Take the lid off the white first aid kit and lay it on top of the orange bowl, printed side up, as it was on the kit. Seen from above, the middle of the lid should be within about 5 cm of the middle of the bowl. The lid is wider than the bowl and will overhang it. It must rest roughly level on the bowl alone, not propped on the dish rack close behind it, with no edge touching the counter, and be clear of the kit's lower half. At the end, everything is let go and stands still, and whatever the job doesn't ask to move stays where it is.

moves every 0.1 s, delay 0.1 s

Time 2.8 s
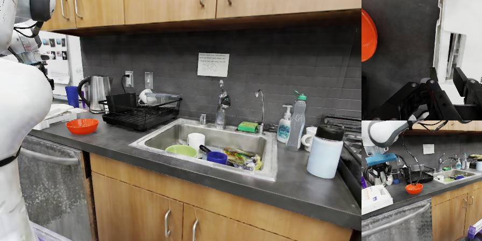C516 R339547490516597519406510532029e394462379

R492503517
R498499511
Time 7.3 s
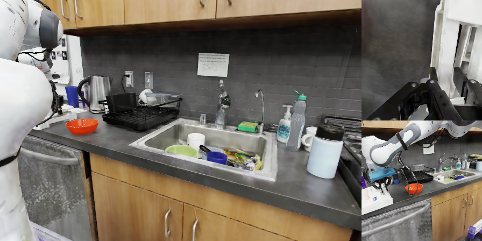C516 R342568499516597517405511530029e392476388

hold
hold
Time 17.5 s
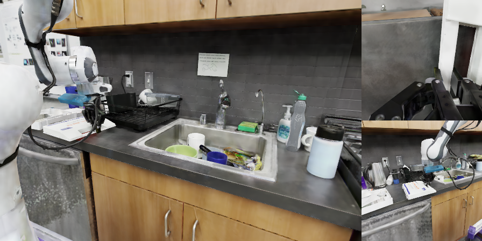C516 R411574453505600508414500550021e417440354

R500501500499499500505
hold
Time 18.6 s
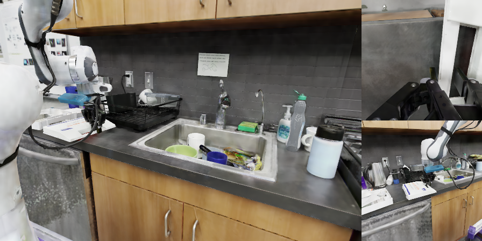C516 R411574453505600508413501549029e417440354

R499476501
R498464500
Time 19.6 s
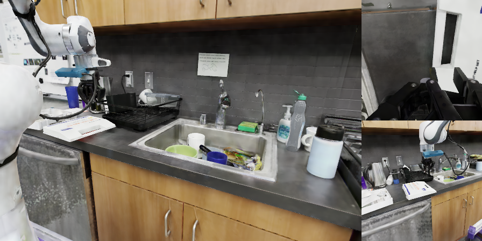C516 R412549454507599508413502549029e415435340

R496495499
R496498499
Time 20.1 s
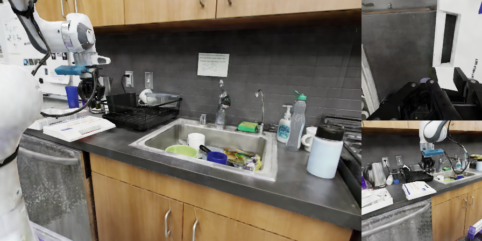C516 R412547453507599507413502549029e415435339

R497498500
R498498500
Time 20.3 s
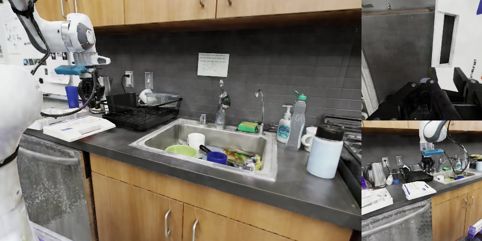C516 R411547453506600507413501549029e415435339

hold
hold
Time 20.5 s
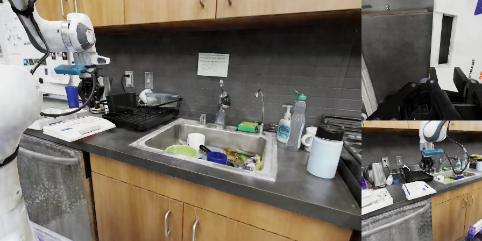C516 R411547453505600507413501549029e415435339

hold
hold
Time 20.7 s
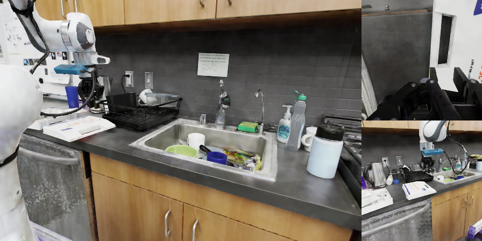C516 R411547453505600508413501549029e415435339

hold
hold
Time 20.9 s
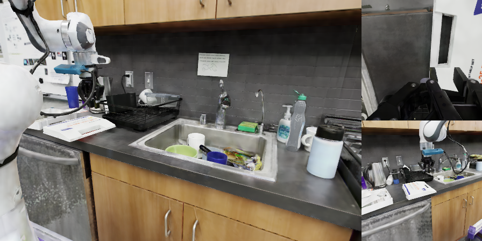C516 R411547453505600508413501550029e415435339

hold
hold
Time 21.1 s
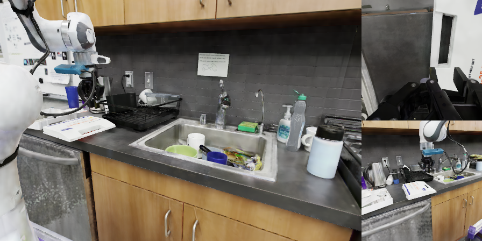C516 R411547453505600508413501550029e415435339

hold
hold
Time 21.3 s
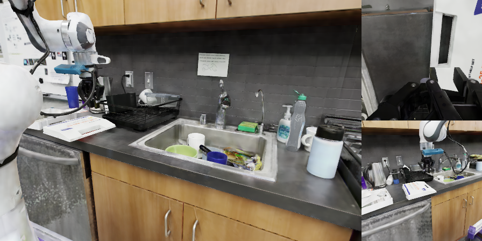C516 R411547453505600508413501550029e415435339

hold
hold
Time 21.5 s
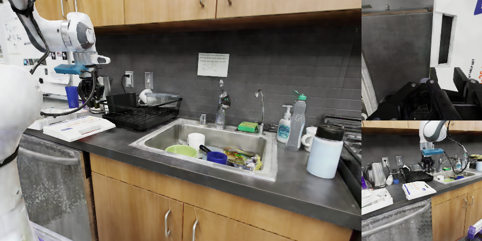C516 R411547453505600508413501550029e415435339

hold
hold
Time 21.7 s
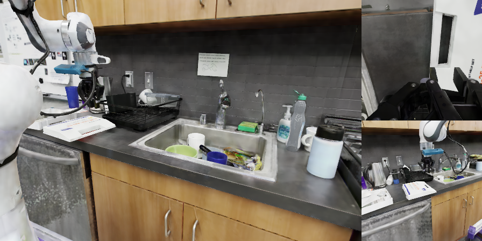C516 R411547453505600508413501550029e415435339

done
